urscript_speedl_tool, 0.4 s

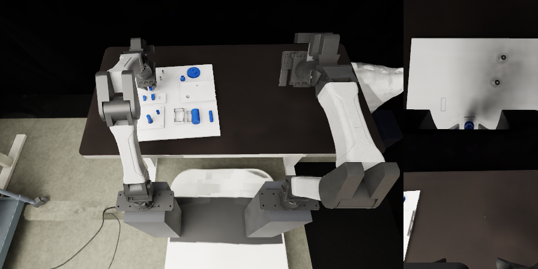R 287 612 528, -1 64 77, 100 1 0, 72. L -239 817 669, -2 89 45, 100 -1 6, 27. Camera 848, -2 88 47, 100 2 0

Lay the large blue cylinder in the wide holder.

speedl(in_tool([0.000, 0.000, 0.000, 0.00, 0.00, 0.00]), a=5) # right
rq_move(5) # right
speedl(in_tool([0.016, 0.008, -0.066, 0.00, -0.06, 0.00]), a=5) # left
rq_move(162) # left
